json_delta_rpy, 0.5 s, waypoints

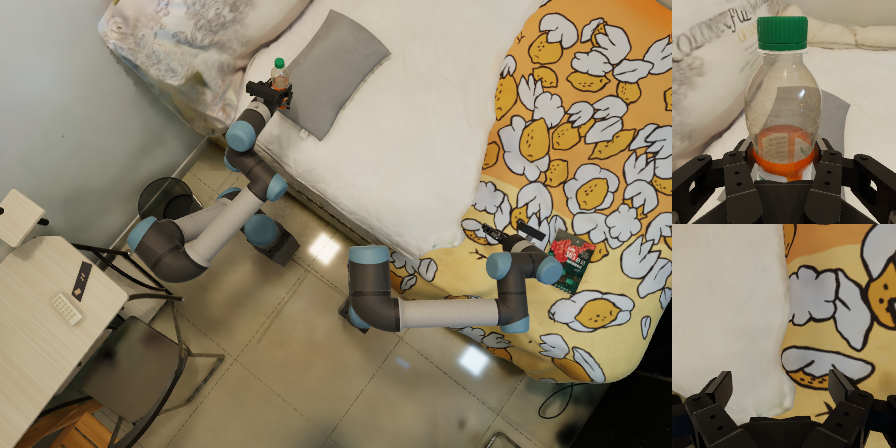R 479 -416 104, 28 48 -83, 28 -87 -40, 84. L 399 422 254, 83 24 -50, 29 -96 2, 47. Camera -13 -123 1558, 12 10 -99, 61 -79 0

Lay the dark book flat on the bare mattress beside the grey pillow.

{"right": {"position": {"x": 38.3, "y": -148.4, "z": -6.1}, "rotation": {"roll": -12.1, "pitch": 4.4, "yaw": -3.9}}, "left": {"position": {"x": -114.3, "y": 167.0, "z": 22.5}, "rotation": {"roll": 0.0, "pitch": 1.6, "yaw": 30.6}, "grip": 0.08}}
